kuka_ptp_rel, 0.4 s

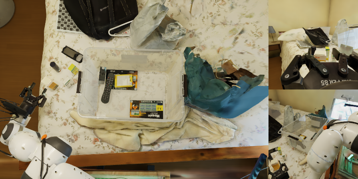R joints 53 64 11 -81 -102 85 -37, 563 469 160, 90 -42 3, -43 -91 1, 71. Camera 251 -68 1423, 24 1 -97, 3 -100 0

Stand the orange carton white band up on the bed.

END
